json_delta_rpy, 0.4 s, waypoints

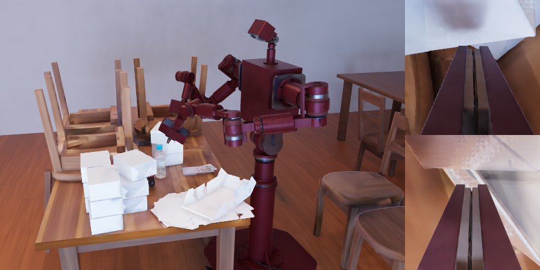R 352 -357 177, 33 23 -92, 85 -49 18, 0. L 458 -174 175, 9 -68 -72, -75 43 -50, 0. Camera 949 1677 903, -32 -88 -34, -94 34 0

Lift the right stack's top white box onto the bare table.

{"right": {"position": {"x": 3.2, "y": 5.6, "z": -0.1}, "rotation": {"roll": 0.3, "pitch": 0.5, "yaw": -0.1}}, "left": {"position": {"x": -4.1, "y": -5.7, "z": -0.3}, "rotation": {"roll": 0.2, "pitch": -0.1, "yaw": -0.1}}}
